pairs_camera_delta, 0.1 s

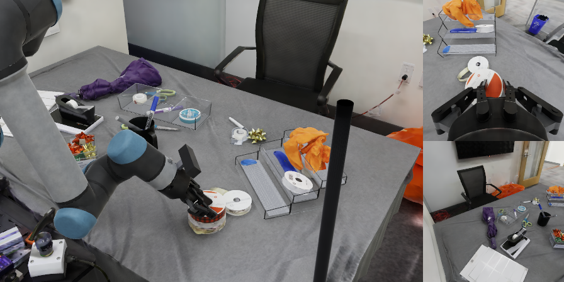R -9 164 1110, 63 54 56, 25 54 -80, 38. Camera 837, 0 -83 -56

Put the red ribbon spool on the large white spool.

position x=+0 y=+4 z=+4 rotation rx=+0.0 ry=-0.1 rz=+0.1 grip=-38
